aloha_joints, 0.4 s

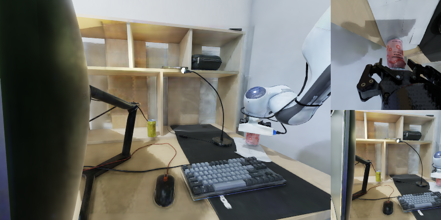R joints -24 38 4 -102 -95 156 115, 698 -278 95, 43 -57 -70, 79 62 -2, 90. Camera 126 382 338, 97 -16 -16, -16 -99 0
[-0.411, 0.670, 0.073, -1.779, -1.656, 2.720, 2.004, 1.00]

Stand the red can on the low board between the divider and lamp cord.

[-0.418, 0.727, 0.066, -1.704, -1.688, 2.744, 2.027, 1.00]
